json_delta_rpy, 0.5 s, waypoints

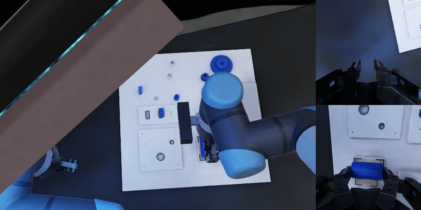R 382 -127 63, -12 3 -99, 97 -22 -12, 56. L 407 226 198, 9 -4 -100, -46 -89 0, 27. Camera 186 61 1058, 31 -9 -94, -29 -96 0

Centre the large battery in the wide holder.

{"right": {"position": {"x": 0.2, "y": 0.1, "z": -5.5}, "grip": 0.19}, "left": {"position": {"x": -0.1, "y": -0.1, "z": -0.2}, "rotation": {"roll": 0.1, "pitch": 0.1, "yaw": -0.1}, "grip": 0.32}}
